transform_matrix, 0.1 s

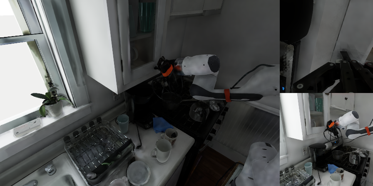R 638 90 536, 93 4 -37, 34 30 89, 0. Camera 100 621 855, 66 -50 -56, -60 -80 0
matrix: -0.143 0.343 0.928 0.638 0.954 0.299 0.037 0.090 -0.265 0.891 -0.370 0.536; gripper: 0.000

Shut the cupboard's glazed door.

matrix: -0.159 0.327 0.932 0.638 0.954 0.293 0.059 0.088 -0.254 0.898 -0.358 0.543
